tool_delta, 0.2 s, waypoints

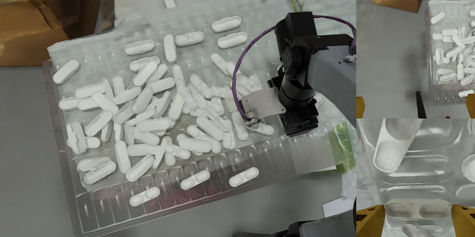R 224 673 225, 15 99 0, -25 4 97, 62. L -294 398 90, -10 89 45, 97 -1 24, 93. Camera 783, 0 96 30, 100 0 0

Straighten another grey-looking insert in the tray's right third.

R504499502501502500495 L500500500
